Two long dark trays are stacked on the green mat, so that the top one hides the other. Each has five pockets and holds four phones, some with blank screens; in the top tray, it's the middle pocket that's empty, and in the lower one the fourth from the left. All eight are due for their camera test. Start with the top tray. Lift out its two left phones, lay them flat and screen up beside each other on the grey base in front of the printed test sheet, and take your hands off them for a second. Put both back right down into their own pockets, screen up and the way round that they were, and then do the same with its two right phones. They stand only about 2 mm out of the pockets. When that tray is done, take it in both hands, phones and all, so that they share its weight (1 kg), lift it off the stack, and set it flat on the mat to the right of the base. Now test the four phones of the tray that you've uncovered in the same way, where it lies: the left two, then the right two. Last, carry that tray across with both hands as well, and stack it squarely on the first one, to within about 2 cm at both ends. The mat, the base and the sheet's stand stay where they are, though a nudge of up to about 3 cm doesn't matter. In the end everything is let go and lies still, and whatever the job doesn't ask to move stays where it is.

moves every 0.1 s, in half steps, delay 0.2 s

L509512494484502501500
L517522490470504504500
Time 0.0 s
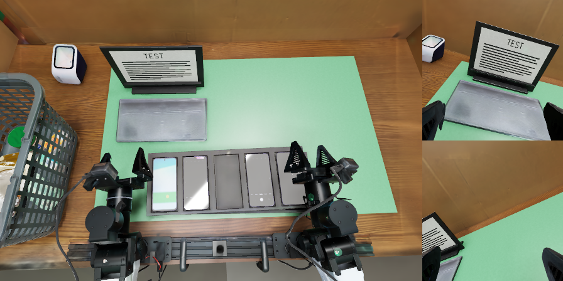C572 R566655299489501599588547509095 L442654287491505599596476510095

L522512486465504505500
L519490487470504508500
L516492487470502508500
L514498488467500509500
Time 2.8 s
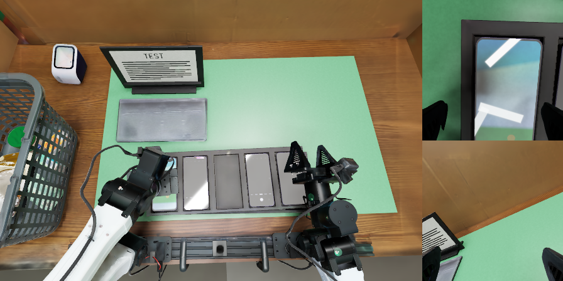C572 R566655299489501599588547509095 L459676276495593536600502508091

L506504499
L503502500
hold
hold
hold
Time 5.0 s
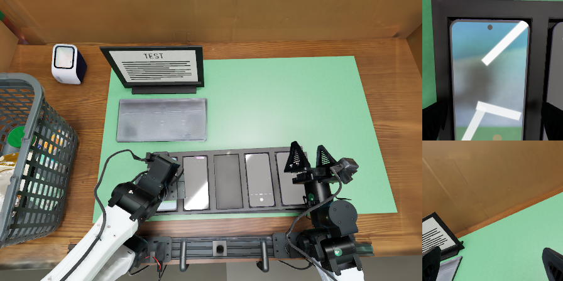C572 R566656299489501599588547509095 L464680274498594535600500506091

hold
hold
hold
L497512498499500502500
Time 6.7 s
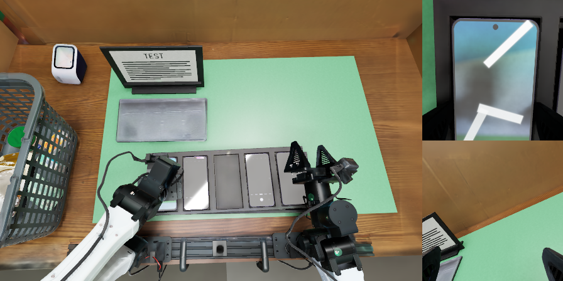C572 R566656299489501599588547509095 L463683274496593537600501507076

L500510493494500501489
L499508494497500500489
L505488506502500497490
L512468518506500495490
L512462518505500496490
L513456516505500496490
L510454514505500496490
L510454514506500495490
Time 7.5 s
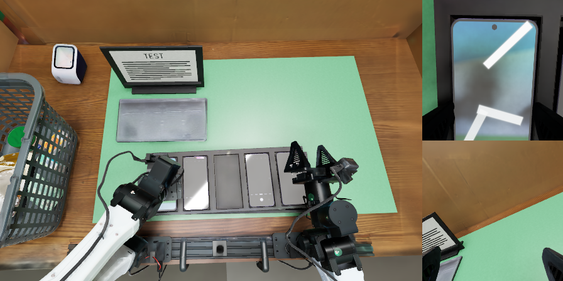C572 R566656299489501599588547509095 L463682274495593535600502507075

L507452510505500496490
L506448509505500496490
L507452515508500496490
L513456524513500492490
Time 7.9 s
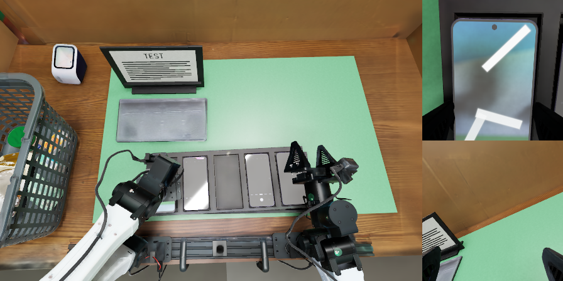C572 R566656299489501599588547509095 L462680272494595532600504507075

L514460525513500492490
L514462522513500492490
L514462522512500494490
L514462522512500494490
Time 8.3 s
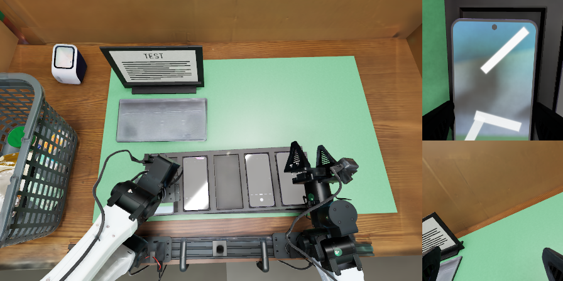C572 R566656299489501599588547509095 L462679272493595531600505507075

L511470520509500494490
L505482511505500496490
L503492502
L503496500
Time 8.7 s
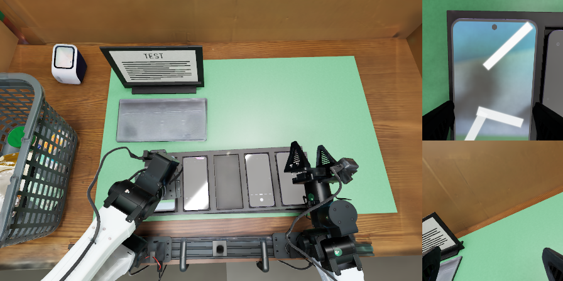C572 R566656299489501599588547509095 L463676274496593535600502507075

L502498501
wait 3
L491488526
L481476551
L475472563
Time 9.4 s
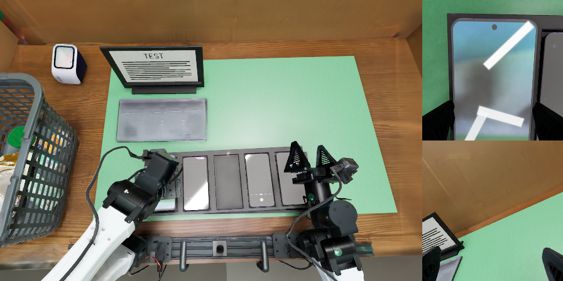C572 R566656299489501599588547509095 L463675275497593536600501507075

L476486569499508502490
L475500573499510502490
L473506576497510500490
L473508576496512502490
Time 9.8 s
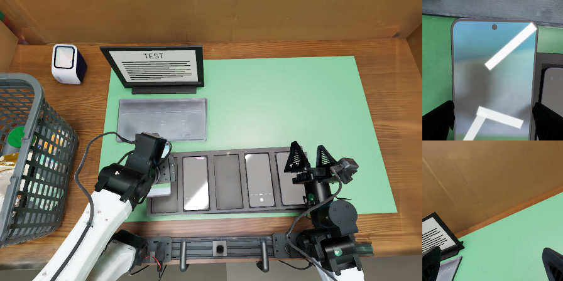C572 R566656299489501599588547509095 L459670285496593537599500510075

L473506579497512500490
L473506579497510500490
L472506578498510499490
L472508581498508499490
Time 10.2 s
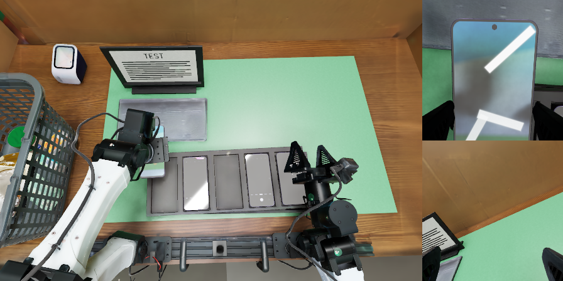C572 R566656299489501599588547509095 L454670299495593536600501509075

L473508579498508499490
L472510581498508499490
L472512581500508500490
L471514580500508500490
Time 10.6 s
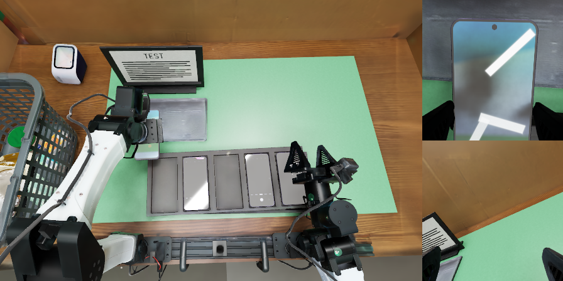C572 R566656299489501599588547509095 L449670312496593535600502507075

L475540566498506499490
L479562551497506498490
L481576533494506498490
L486564520493504500490
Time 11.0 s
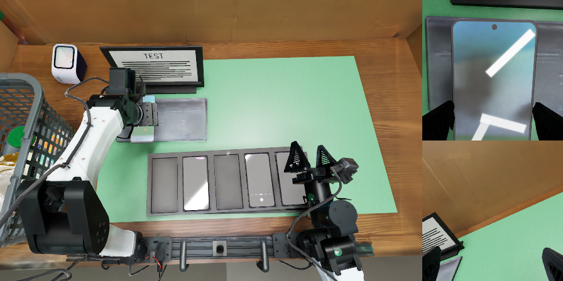C572 R566656299489501599588547509095 L444672325496593537600502505075

L491554509
L494548501
L493548495
L494558481491502499490
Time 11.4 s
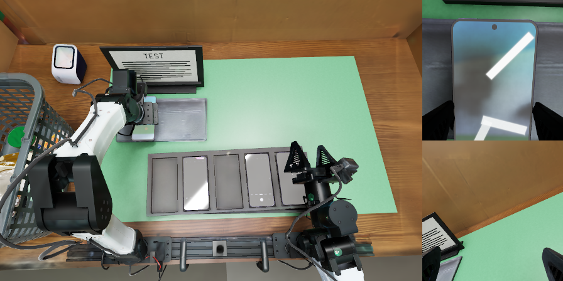C572 R566656299489501599588547509095 L443680330496593536600502504075

L495558472487502498490
L497556473487502498490
L498552479491502499490
L499552480491502499490
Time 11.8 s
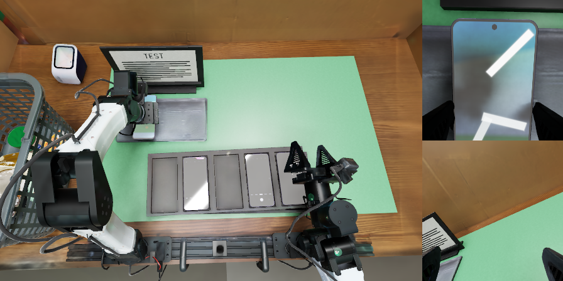C572 R566656299489501599588547509095 L442683331496593538600502504075

L502542480491500496490
L503532482492500497490
L503528482492500497490
L503528482492500497490
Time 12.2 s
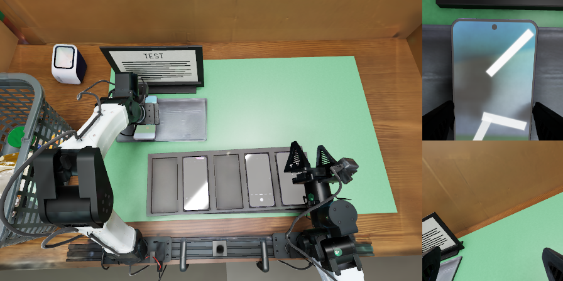C572 R566656299489501599588547509095 L442685332496592538600502503075

L503528482492500497516
L503528482492502497516
L503528482492502497511
L503528482492500497500
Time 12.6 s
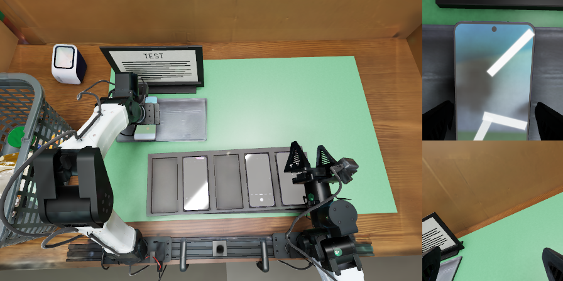C572 R566656299489501599588547509095 L442685332497592538600502503084

L500526483492500497500
L499520487494500498500
L499512492
L498504496
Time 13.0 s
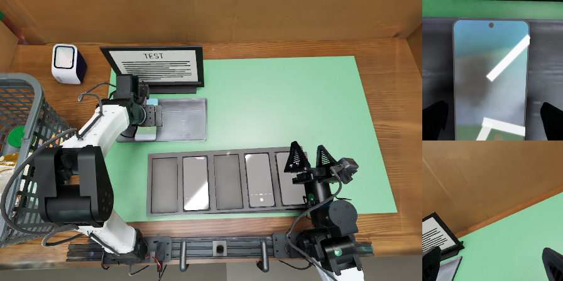C572 R566656299489501599588547509095 L443687330498593536600501503090

hold
hold
hold
hold
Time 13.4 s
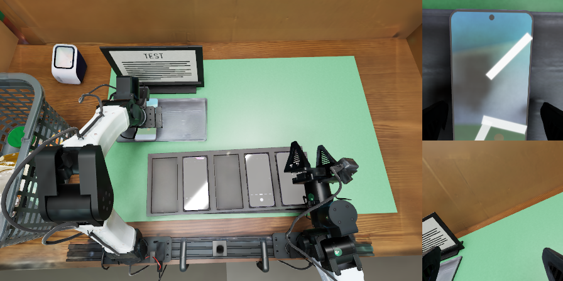C572 R566656299489501599588547509095 L443688330498594535600501503090

L498484506503500502500
L499470512506500502500
L499450509
L499430509502500501500
L516396499507500500500
L532368493516500502500
L547386475519498501500
L559416468519498501500
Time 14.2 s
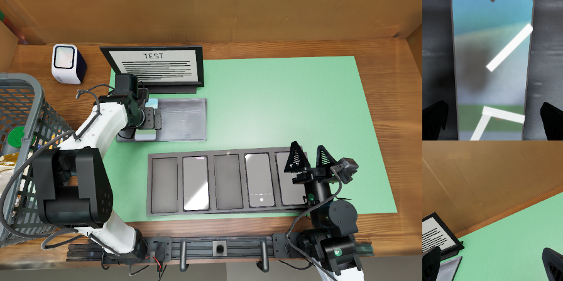C572 R566656299489501599588547509095 L443684325498596528600501503090

L562454451512496501500
L557480433503494502500
L553484432504492505500
L552478434507490505500
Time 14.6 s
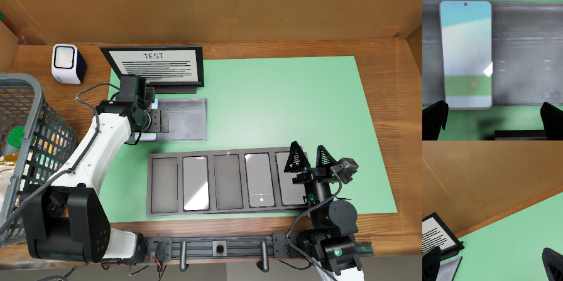C572 R566656299489501599588547509095 L453673319501594534600499501090

L549478434507490505500
L549478434507490505500
L548480436507490505500
L547482438507488505500
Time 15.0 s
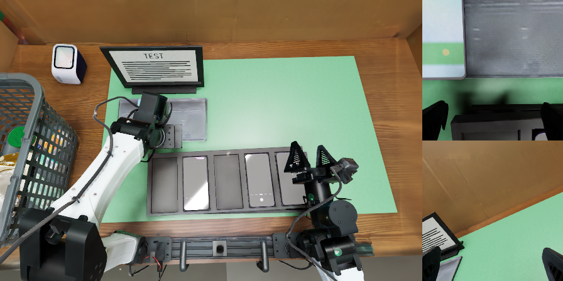C572 R566656299489501599588547509095 L463673307500594533600499501090

L545484436508488503500
L545484436508488503500
L543484435508486503500
L544484438508486503500
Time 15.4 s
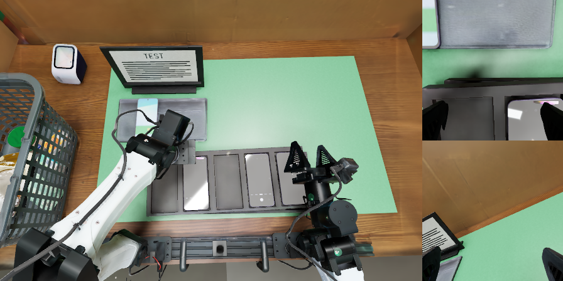C572 R566656299489501599588547509095 L473673295500594533600500501090

L543484440509486501500
L538496446509486501500
L530504458509486501500
L520510465509486501500
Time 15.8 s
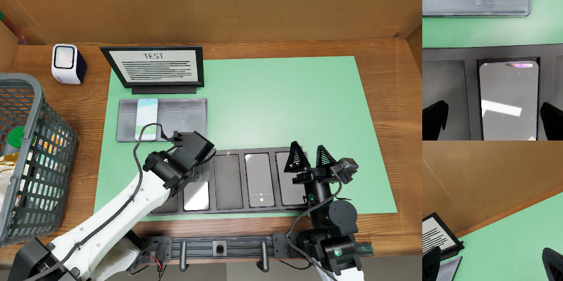C572 R566656299489501599588547509095 L482673284499595532600501501090

L516508474509488501500
L514506480509490501500
L507508493510490503500
L500512500509492501500
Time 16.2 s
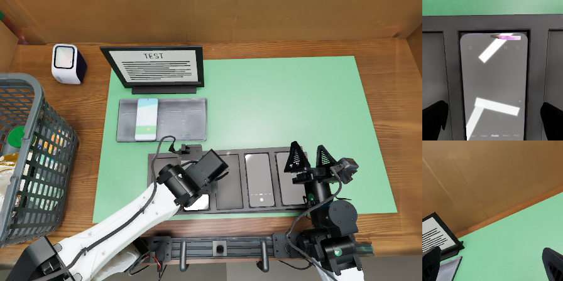C572 R566656299489501599588547509095 L487676277498595532600501504090

L495514504508494503500
L495512504507496505500
L495512504507498505500
L495512504507498505500
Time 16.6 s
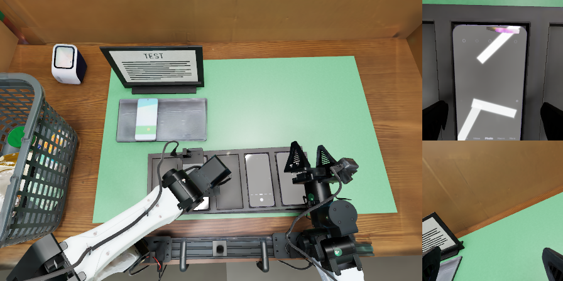C572 R566656299489501599588547509095 L488678276498594533600499506090

L495508504507498505500
L497502505507498505500
L497496505507498505500
L497496505508498503500
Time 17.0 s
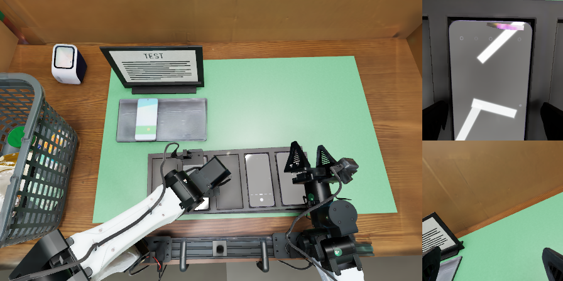C572 R566656299489501599588547509095 L488681276498594533600500507090

L497494505508498503500
L497494505508498503500
L498494503507500505500
L499494502
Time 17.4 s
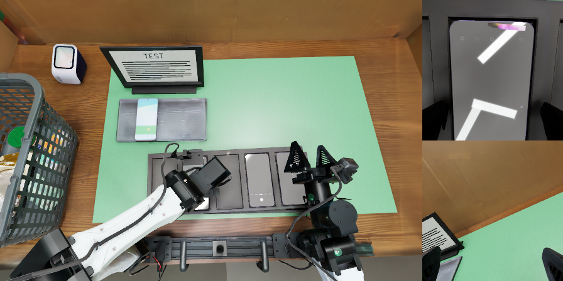C572 R566656299489501599588547509095 L488681276497594533600500507090

L499496502
hold
hold
hold
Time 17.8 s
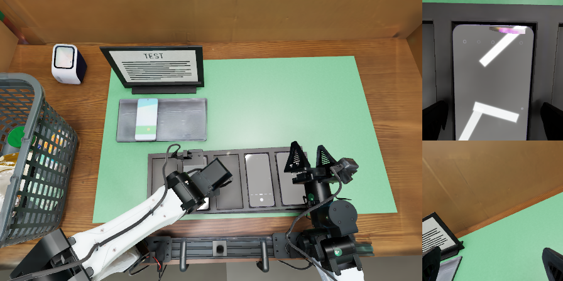C572 R566656299489501599588547509095 L487681276496593536600502507090

hold
L498510496
L495522494
L495526494
L498520496
L500516497
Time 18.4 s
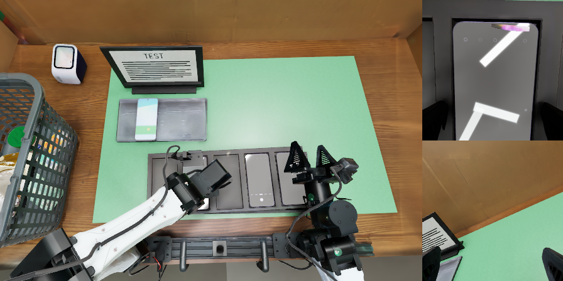C572 R566656299489501599588547509095 L487682276496593536600502507090

L500516497
L500516497
L498516496
L500516497
L500516497
L500516497496500499474
L498514496496500499474
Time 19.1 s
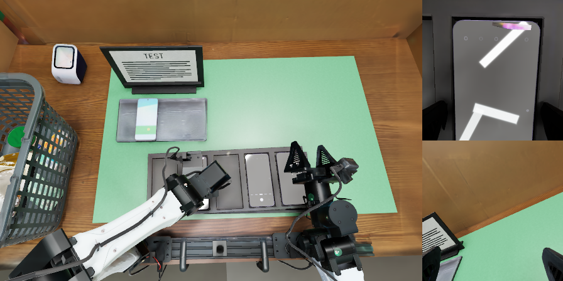C572 R566656299489501599588547509095 L487683275496593537600502507090

L496514495494500501487
L497514493494500501489
L497514493494500501489
L497512493494500501489
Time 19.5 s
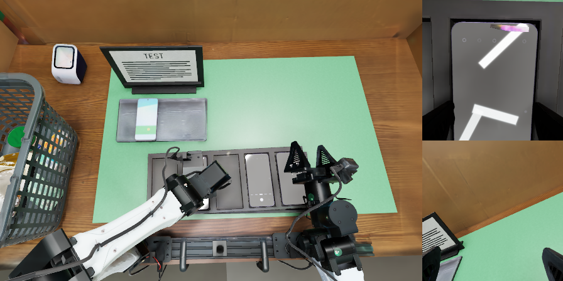C572 R566656299489501599588547509095 L487683276496593538600501507075

L509494501497500498490
L519474511500500493490
L519468511500500493490
L522460513503500492490
L519460511503500492490
L513460509502500494490
L509458504
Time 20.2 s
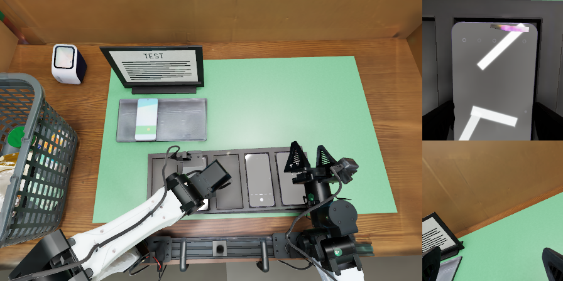C572 R566656299489501599588547509095 L487681275495593536600503507075

L509454504502500494490
L516456509504500491490
L523460516506500487490
L521466515506500487490
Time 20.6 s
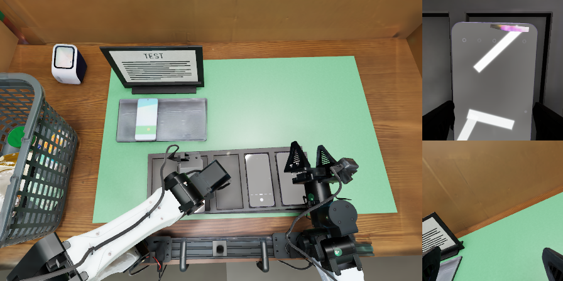C572 R566656299489501599588547509095 L485679274492594533600506507075

L521468512505500489490
L521470512505500489490
L521470515505500489490
L518476513504500491490
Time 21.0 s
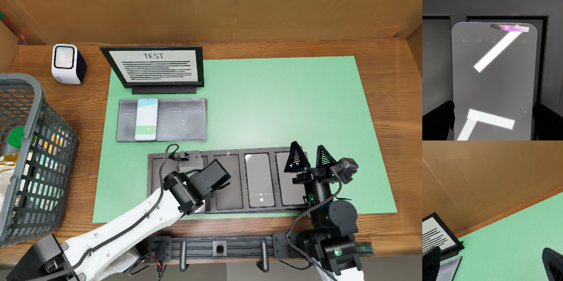C572 R566656299489501599588547509095 L485678274492594534600506507075

L510486507502500494490
L504494501
hold
hold
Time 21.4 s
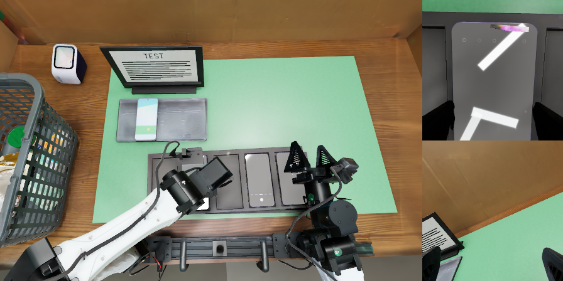C572 R566656299489501599588547509095 L487675275496593536600501507075

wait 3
L491486526
L481474551
L477468564
L473484569500506503490
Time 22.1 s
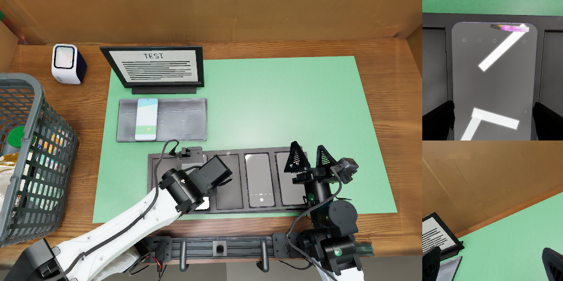C572 R566656299489501599588547509095 L487673277497594535600500508075

L470504570497510505490
L470516574495510507490
L472514578495512504490
L475510580495512504490
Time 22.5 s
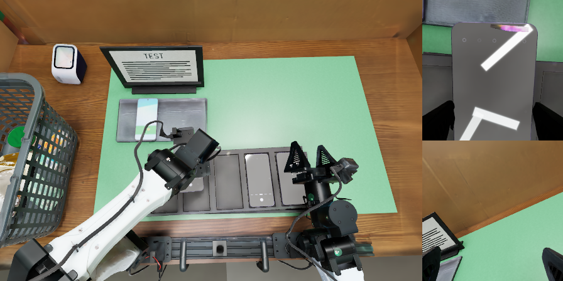C572 R566656299489501599588547509095 L482669289497593537599499510075

L475510580496512502490
L477512581496512502490
L475514580496510502490
L475514580497510500490
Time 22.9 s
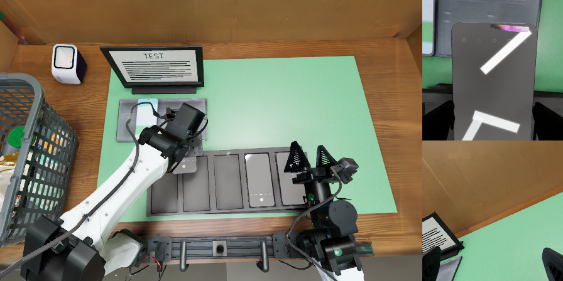C572 R566656299489501599588547509095 L477669303497593536600500509075

L474518582497510500490
L473520584497510500490
L474524582497510500490
L477548564497508500490
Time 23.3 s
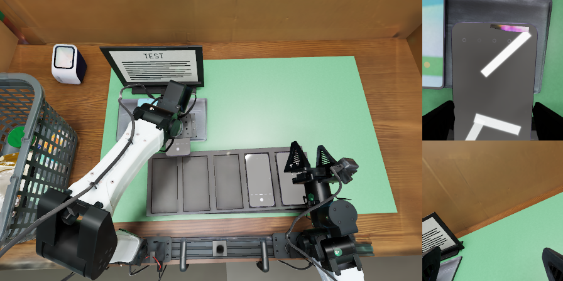C572 R566656299489501599588547509095 L472669316497593536600500508075

L481568548496508502490
L484582533493506503490
L486570520492506501490
L488564506492504501490
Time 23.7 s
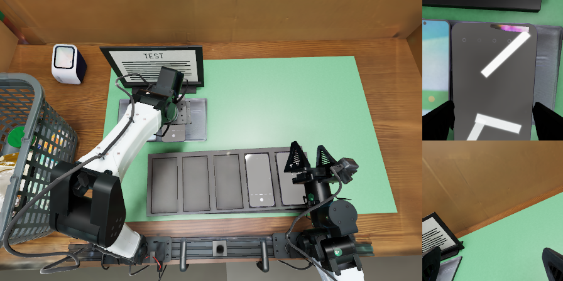C572 R566656299489501599588547509095 L468674327496593538600501506075

L490560497493504500490
L491562491493502500490
L488568479489502502490
L491568474486502502490
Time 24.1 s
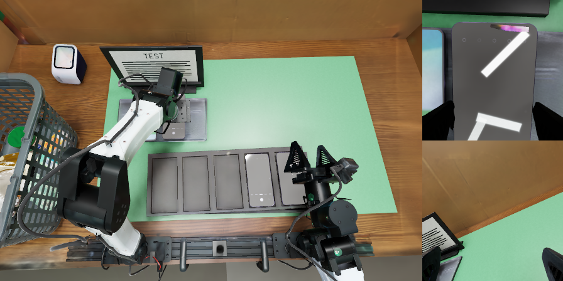C572 R566656299489501599588547509095 L468679332497592539600501505075

L496562478489502502490
L498558482490502500490
L499554480490502500490
L501546481490502500490
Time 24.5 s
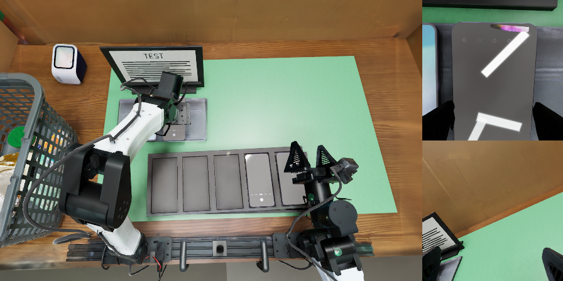C572 R566656299489501599588547509095 L467683331497592539600501504075

L504536483491502499490
L504534483491502499490
L503534482491502499490
L502534484491502499520
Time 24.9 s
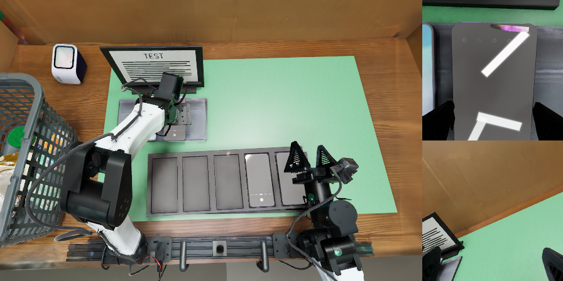C572 R566656299489501599588547509095 L468684332497592539600501504075

L502534484491502499520
L502534484491502499513
L502534484490502500500
L501534481490502500500
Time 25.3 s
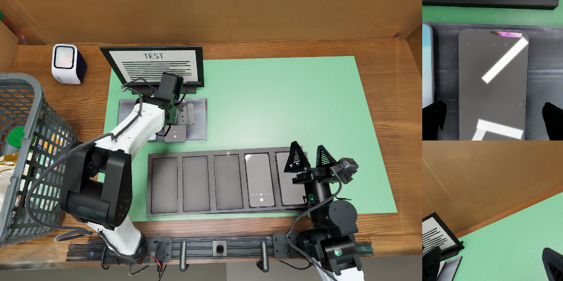C572 R566656299489501599588547509095 L468684332498592539600501504093

L500530483492502501500
L499520487
L499510494
hold
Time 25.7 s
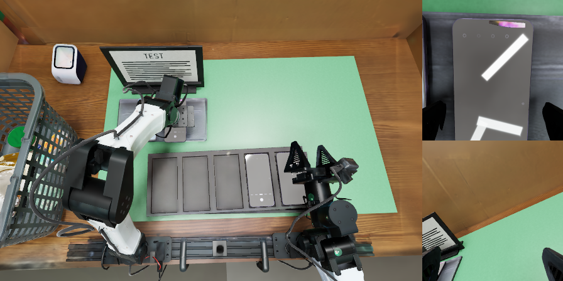C572 R566656299489501599588547509095 L468688330498593536600501504094

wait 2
L501486506503500500500
L502470511506500499500
L501450508
L501430506503500500500
L502412514506500499500
L506398526514500498500
